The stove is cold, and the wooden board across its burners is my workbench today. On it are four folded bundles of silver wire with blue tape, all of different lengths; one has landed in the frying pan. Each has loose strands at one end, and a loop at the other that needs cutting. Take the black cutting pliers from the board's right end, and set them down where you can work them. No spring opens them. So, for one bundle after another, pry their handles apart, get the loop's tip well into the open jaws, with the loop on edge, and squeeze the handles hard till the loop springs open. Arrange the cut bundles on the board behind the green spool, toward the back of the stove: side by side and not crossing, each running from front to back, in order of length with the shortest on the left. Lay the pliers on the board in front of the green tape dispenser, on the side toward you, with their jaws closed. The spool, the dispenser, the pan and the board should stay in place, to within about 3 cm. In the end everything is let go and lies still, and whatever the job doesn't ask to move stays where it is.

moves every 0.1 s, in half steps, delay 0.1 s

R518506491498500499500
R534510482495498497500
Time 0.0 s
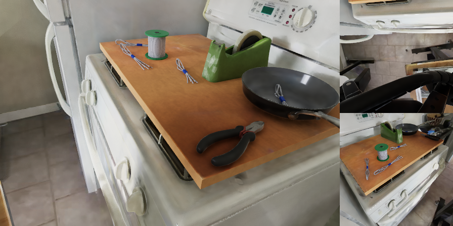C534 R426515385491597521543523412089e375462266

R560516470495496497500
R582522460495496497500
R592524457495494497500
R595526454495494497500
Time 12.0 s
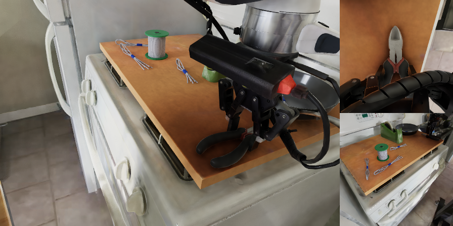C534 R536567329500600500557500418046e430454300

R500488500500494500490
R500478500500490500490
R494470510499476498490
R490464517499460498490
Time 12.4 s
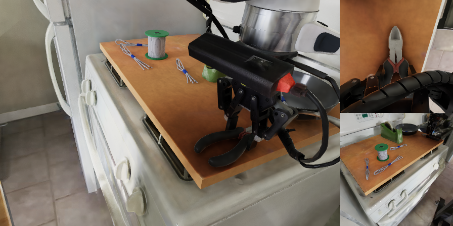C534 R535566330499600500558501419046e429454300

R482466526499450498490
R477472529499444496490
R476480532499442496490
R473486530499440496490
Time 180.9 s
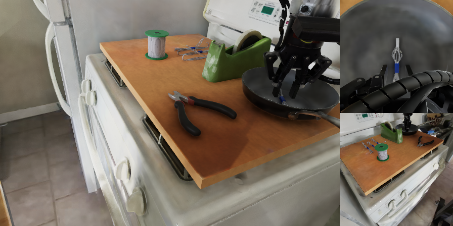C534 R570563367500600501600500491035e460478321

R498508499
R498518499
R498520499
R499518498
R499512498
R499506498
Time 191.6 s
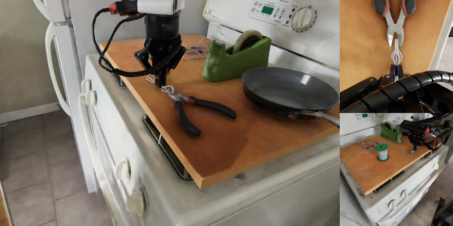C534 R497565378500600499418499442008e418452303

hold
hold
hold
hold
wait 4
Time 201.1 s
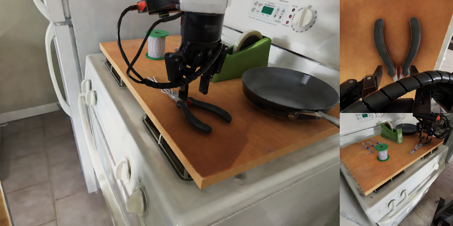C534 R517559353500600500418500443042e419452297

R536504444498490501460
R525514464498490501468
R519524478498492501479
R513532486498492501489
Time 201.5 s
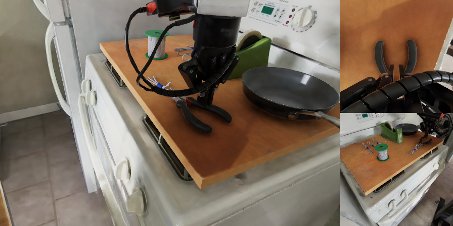C534 R520559347500600500418500442002e419452297

R512536490498494501500
R512536492500494500500
R515530494501494498500
R515528494501494498500
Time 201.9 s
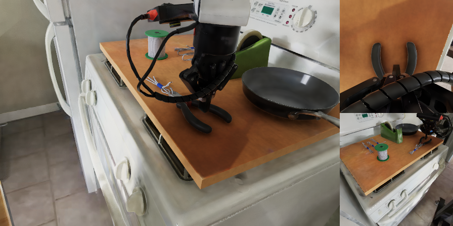C534 R520562346499600499419498442000e421452298

R513528494503494497500
R511526495503494497500
R511524495503494497500
R509520493503494497500
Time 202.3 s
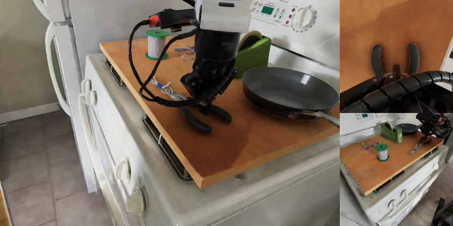C534 R521564346499600499419498442000e422452299

R509518493503494497500
R509516493503496497500
R509516493503496497525
R509518493503496497525
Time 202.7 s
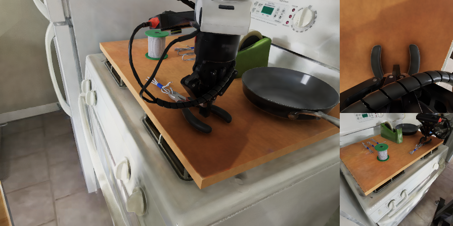C534 R521565346499600499419498441003e422452299

R505516496503496497540
R502510499502496499532
R501506502502498499523
R501504502502498499513
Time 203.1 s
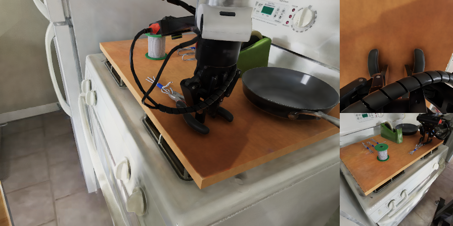C534 R522566345500600499420499440037e423452299

hold
hold
hold
hold
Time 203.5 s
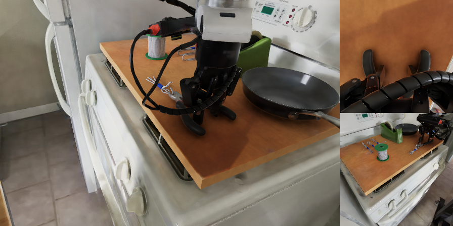C534 R522567345500600499420500440046e423452299

hold
hold
hold
hold
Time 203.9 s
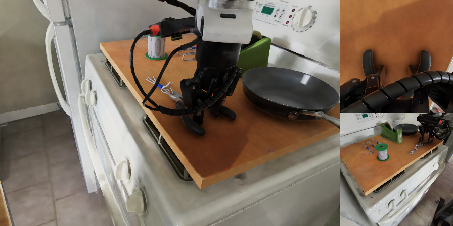C534 R522567345500600500420500440046e423452299

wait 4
R499496502500500500491
R501494502500500500491
R500476500500500500493
R500458500
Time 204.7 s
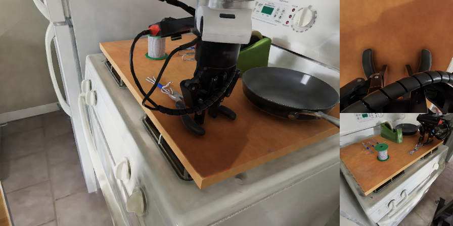C534 R522567346500600500420500439036e422452299

R485434519495502495500
R466414541488504493500
R448422558483506492500
R438436566480508489500
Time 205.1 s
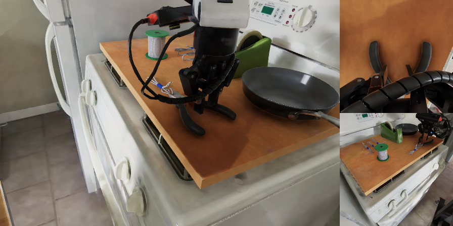C534 R520561350502600500421501439036e421452298

R440454561480510489500
R443470556478510490500
R444478553478510490500
R448482550478510488500
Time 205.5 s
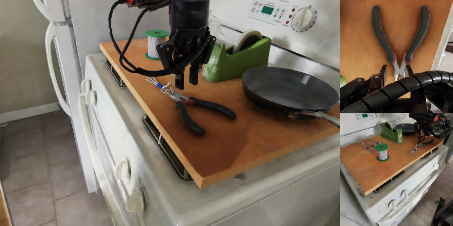C534 R510556364506600493420501440036e416451298

R451488554478510488500
R456492550480510487500
R465496545480510489500
R478496533482510488500
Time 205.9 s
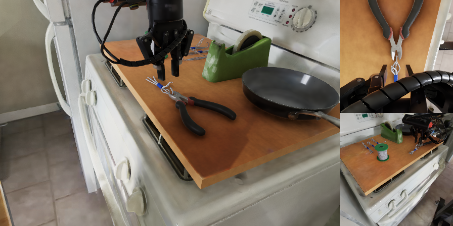C534 R500557374510599487419500442036e416452301

R490504524483510490500
R498508515485508490500
R502512508485508492500
R504510505487508491500
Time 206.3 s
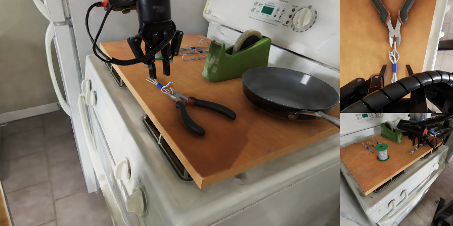C534 R497560378512598482418500443036e417452304

R505506505489508491500
R507500504490506493500
R511500503491506492500
R513502501491506492500
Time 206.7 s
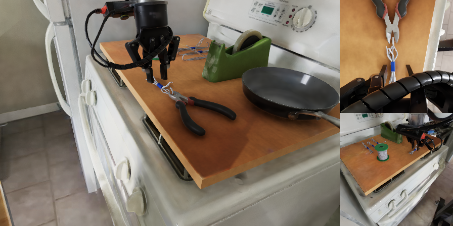C534 R496563379512597480417499444036e418452306

R515504500493504491500
R515500500493504491500
R515496500495504491500
R515492502495504491500
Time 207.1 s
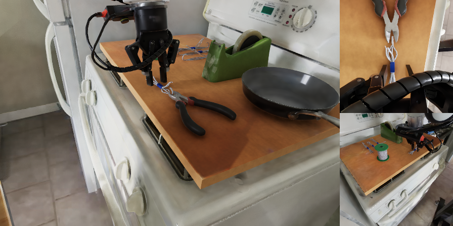C534 R496564379512597479417498444036e419453307

R515488502496504493500
R515488502496504493500
R515488502496504493500
R513490501496504493500
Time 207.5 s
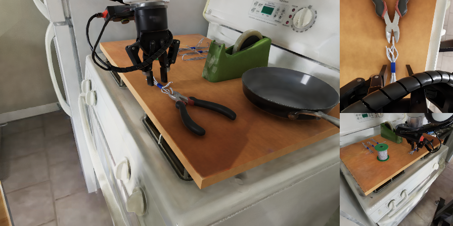C534 R496564379513597478417499445036e419453307

R508494498496502495500
R505496495
R502498493
R500498494
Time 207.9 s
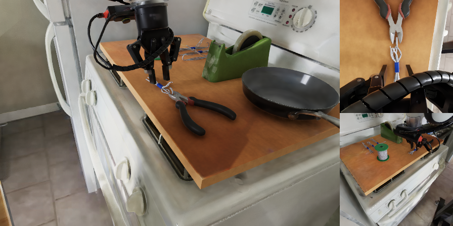C534 R497563380516596477416501445036e419453307

R501498496
hold
hold
hold
